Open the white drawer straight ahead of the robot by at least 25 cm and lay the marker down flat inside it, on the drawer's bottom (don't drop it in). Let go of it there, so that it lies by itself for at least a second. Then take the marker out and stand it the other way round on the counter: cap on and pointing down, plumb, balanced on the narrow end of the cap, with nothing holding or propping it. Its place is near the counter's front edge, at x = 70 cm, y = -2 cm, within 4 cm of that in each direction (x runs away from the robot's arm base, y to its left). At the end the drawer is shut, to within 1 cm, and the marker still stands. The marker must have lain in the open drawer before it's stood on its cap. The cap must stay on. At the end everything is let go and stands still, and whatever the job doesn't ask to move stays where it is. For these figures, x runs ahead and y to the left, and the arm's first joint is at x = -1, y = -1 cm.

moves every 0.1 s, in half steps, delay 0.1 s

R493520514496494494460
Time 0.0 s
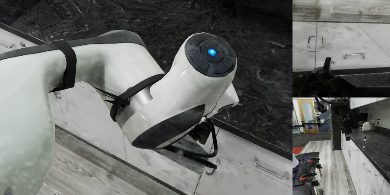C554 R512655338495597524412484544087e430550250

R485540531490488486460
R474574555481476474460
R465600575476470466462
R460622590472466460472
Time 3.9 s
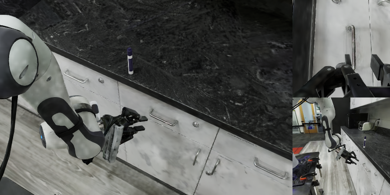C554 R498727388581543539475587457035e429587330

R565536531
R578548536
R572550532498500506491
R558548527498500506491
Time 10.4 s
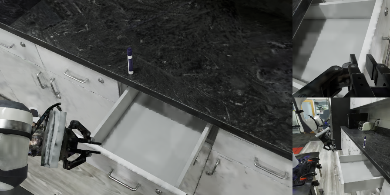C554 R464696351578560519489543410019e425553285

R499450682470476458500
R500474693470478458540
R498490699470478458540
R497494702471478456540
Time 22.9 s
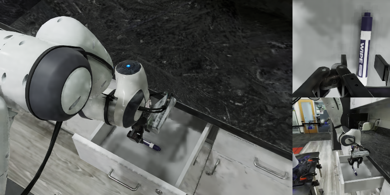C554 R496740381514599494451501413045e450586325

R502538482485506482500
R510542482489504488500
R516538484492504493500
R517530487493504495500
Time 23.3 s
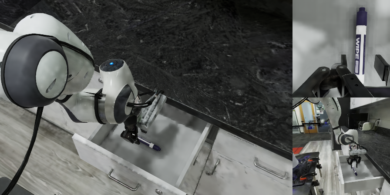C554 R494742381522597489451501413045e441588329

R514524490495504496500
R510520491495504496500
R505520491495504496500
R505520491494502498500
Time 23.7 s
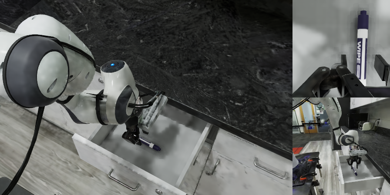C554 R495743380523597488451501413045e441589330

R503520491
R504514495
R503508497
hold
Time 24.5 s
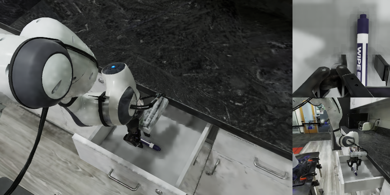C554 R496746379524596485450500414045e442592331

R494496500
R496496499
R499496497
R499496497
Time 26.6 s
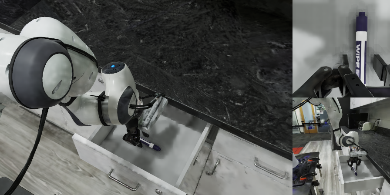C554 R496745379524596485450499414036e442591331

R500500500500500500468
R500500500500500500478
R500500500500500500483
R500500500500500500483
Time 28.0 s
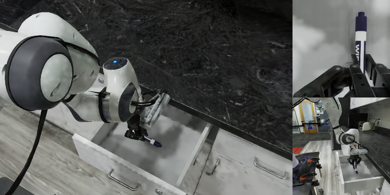C554 R496737380521597489449501414016e444585325

R496306499529508538490
R501316503537510547490
R508332507542510551490
R516360516546510556490
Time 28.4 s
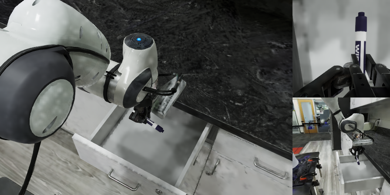C554 R498710382501600504445504417016e451568307

R521384524548512557490
R527404537549512560490
R532414554551512560490
R537428575552512563490
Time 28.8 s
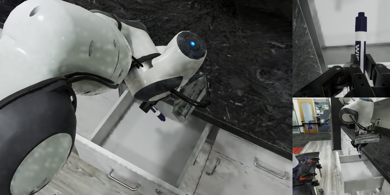C554 R501690383474593527439506421016e456562293

R540438591554514564490
R546462611554514564490
R550484628554514564490
R553504638552514563490
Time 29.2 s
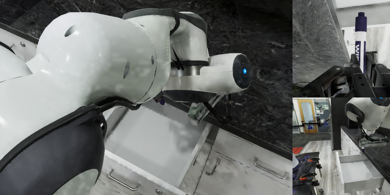C554 R504677392451571551432506427016e465565290

R556514641550514562490
R553522627545512554490
R550528611538510547490
R542546580527508533490
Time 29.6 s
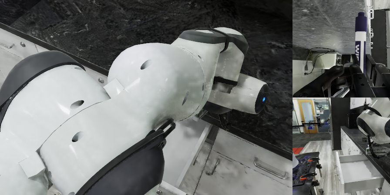C554 R508676407438542567427502432016e479578294

R535560557518506521490
R527558539511504512490
R521550531506504508490
R517540525504504506490
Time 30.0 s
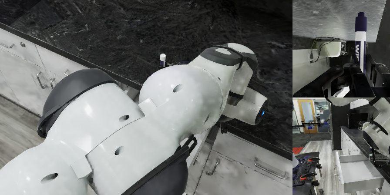C554 R511682413436530570426500433016e487590296

R516536521502504505490
R513532517502504505490
R513528517502504505490
R511526517
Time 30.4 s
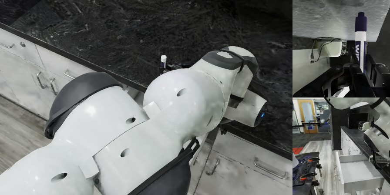C554 R511684413436530571426501433016e488592297

R511524517
R511524517
R511524517
R510524514
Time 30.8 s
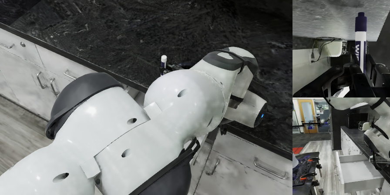C554 R512684414436529571426500433016e489593297

R507518511
R504510508
R502506505
R499506502
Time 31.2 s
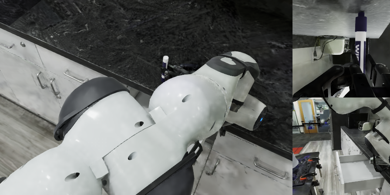C554 R513686416436526573425500434016e490596298

R499506497
R499506496
R500506494
R500506494
R500506494
R500506494
R500506494497500497539
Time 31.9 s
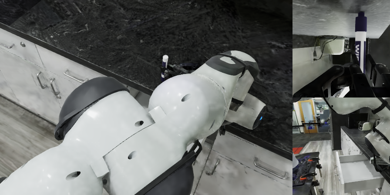C554 R513686416436526572425500434016e490596299

R500506494497500497539
R500504494497500497539
R496496499498500499529
R496492501500500500520
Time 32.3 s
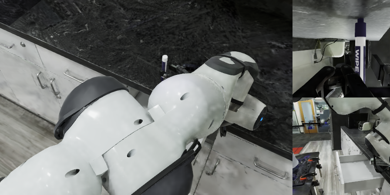C554 R513688415437528572425500434040e490597299

R494490500500500500510
R496490501
R496490499
R496492499
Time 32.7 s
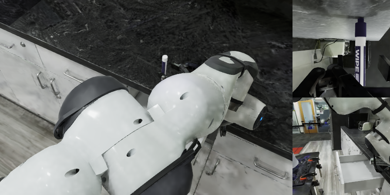C554 R513688416437528572425500434055e490596299

R496494499
R497496497
hold
hold
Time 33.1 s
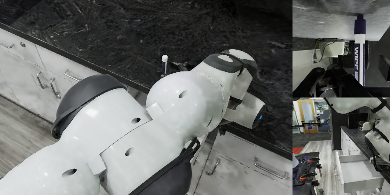C554 R513687416437528572425500434055e489595299

hold
hold
hold
hold
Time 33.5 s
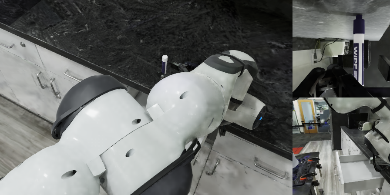C554 R513687415437528572425500434055e489595298

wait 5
R521494478
R540486453
R535486413489508502460
R520486382480516503460
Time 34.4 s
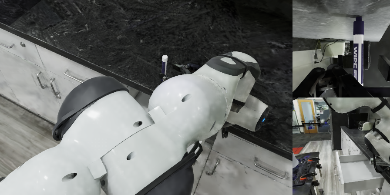C554 R515687413438529573424500435053e489594297

R472496352464526506460
R432506338451536506460
R402510332443544505468
R387510327439548504478
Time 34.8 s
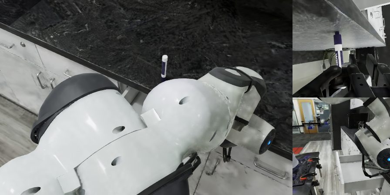C554 R515689394445539574417488445016e484582289

R383508321437550503488
R385508320437552503500
R389506321437554503500
R392504324439554504500
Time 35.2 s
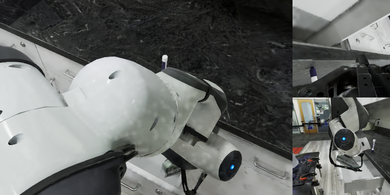C554 R500695369460561568408473471000e466563282

R395506329442554503500
R399510335444552503500
R413538361454546503500
R428568386463538502500
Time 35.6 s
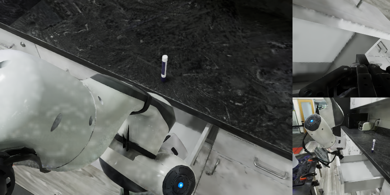C554 R485700343473580553406467503000e446553276

R452604426478526501500
R468632457489516502500
R488642487496508501500
R502648505
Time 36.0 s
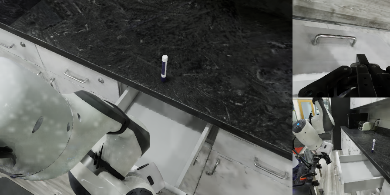C554 R475712329481587546407469520000e445553277

R525616538
R545584565
R554552570
R552530569
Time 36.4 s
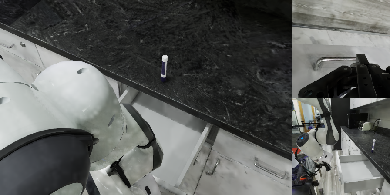C554 R475726330479587545408467520000e461561286

R545516558
R539512552
R537510551
R538510556
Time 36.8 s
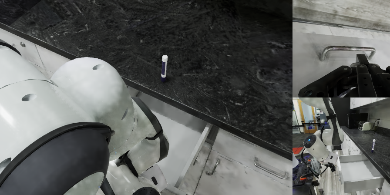C554 R479728336480587546407468519000e464564289

R543512566
R549512577501504503500
R559514597511512506500
R575512624524520511500
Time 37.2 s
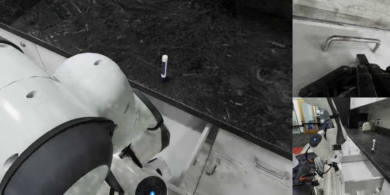C554 R482728341480587545407468519000e465566291

R589510650535526515500
R600508667543532517500
R605508677548534519500
R609506678550534520500
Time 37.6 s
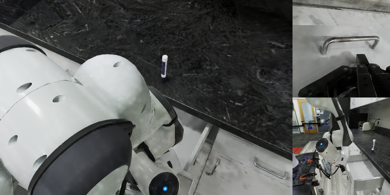C554 R490728355480580556411461524000e470571294

R609506678551534518500
R610504676551534518500
R605504666550532515500
R600504656546530514500
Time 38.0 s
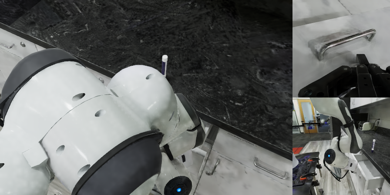C554 R500728375482565574420447527000e479580297

R590504636535522508500
R581504618524516504500
R568504596515510501500
R557504579510510501500
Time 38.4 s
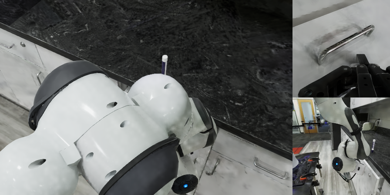C554 R509728390486554583424440526000e484588300

R549504566508508503500
R543506558506506502500
R540506554504506501500
R541506553504506501500
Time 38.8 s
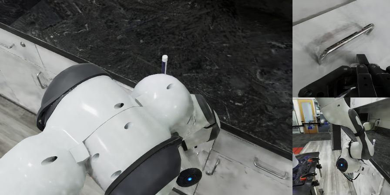C554 R513727396487551585425439525000e485591301

R535506546
R533506539
R529506533
R526506528
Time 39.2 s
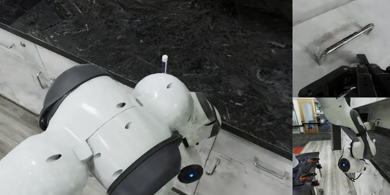C554 R514727399488551585425439525000e485593302

R525506526
R525506526
R523506525
R521506520
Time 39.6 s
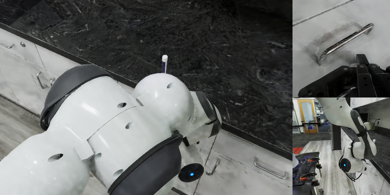C554 R515728400488551585426438526000e486593303

R521504520
R521502520
R521500520
R513490498
R506482477
R498472453
R487462428
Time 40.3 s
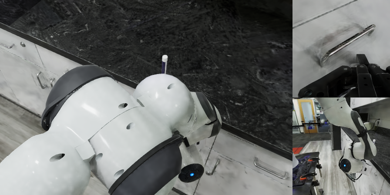C554 R515728399488551585426438526000e486593302

R475452408
R468444399
R466440405505498498540
R465440411506498496540
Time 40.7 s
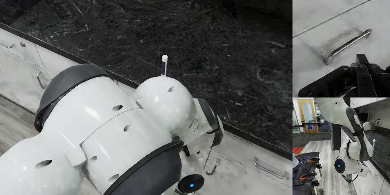C554 R514726390489552585427438528001e485588299

R471450437506498496540
R475460457506498496540
R480468474506498496540
R484474484505498498540
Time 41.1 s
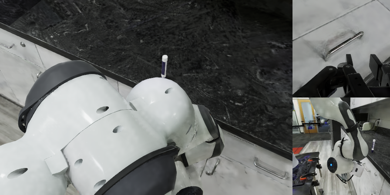C554 R512722382489552585427438528036e483583295

R488478487505498498540
R489480488505498498537
R491482488505498498528
R495486490503500497518
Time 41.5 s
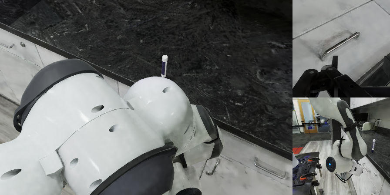C554 R511721381488551585426438527073e482581294

R498490493503500499509
R501496498
hold
R503504503
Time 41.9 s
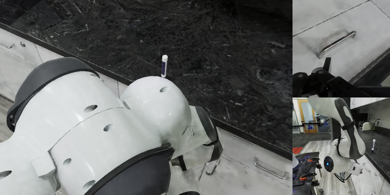C554 R510719380488550586425439526087e481580293

R503504503
R503504503
R503504503
R503504503
R501504503
R501504503
R501504503
R501504503
R501504503
R501504503
R501504503
R501504503
R503504503
R503502503
R503502503
hold
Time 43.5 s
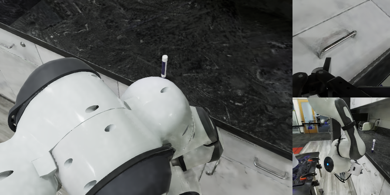C554 R510719380489550586426438526087e481580293

hold
hold
hold
hold
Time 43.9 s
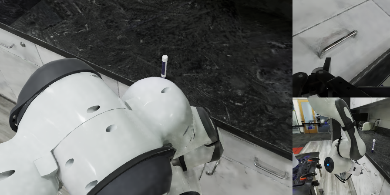C554 R511719380489550586426438526087e481580293

hold
hold
hold
hold
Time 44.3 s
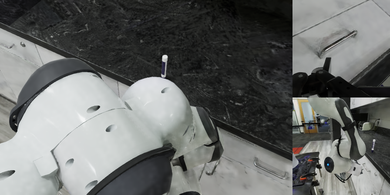C554 R511719380489550586426438526087e481580293

hold
hold
hold
hold
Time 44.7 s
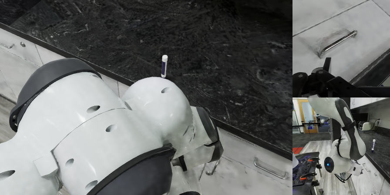C554 R511719380489550586426438526087e481580293

hold
hold
hold
hold
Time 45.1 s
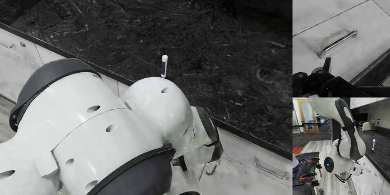C554 R511719380489550586426438526087e481580293

done
